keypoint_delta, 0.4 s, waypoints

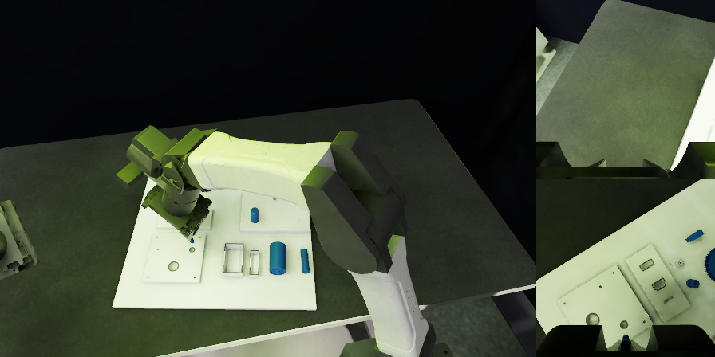R -147 627 393, -32 93 19, 53 1 85, 10. L -391 543 281, -32 76 56, 87 0 49, 42. Camera 703, 0 76 65, 100 0 0

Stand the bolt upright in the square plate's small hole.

R498518501513504503502504487 L500500500504500502495499499
